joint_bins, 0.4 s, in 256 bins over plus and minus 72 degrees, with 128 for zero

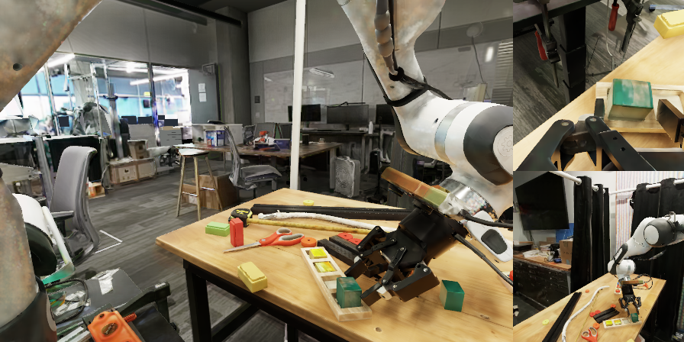R joints -13 47 -9 -94 18 90 2, 443 -100 37, -63 47 -62, 55 83 7, 50. Camera 61 -304 315, 63 75 -20, 76 -65 -3

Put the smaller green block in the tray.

128 100 129 111 119 154 92 157
